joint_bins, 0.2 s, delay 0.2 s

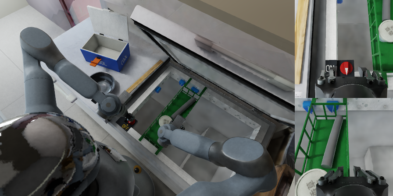R joints -139 -71 69 109 146 24 48, 501 -78 -71, 58 1 -82, 3 -100 0, 24. L joints 128 36 -79 -139 -152 0 -65, 315 168 15, 28 0 -96, -1 -100 0, 54. Camera 117 -136 883, 36 31 -88, 65 -76 0

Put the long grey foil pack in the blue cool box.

145 134 132 152 132 132 139 60 128 128 128 128 128 128 128 133
